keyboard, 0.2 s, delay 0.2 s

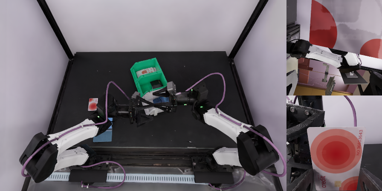R 39 696 394, -100 4 1, 2 2 100, 53. L 15 694 331, 100 0 -3, 1 -97 23, 86. Camera 970, -2 86 51, 100 2 0

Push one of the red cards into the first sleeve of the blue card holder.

R> f2 s1 x1
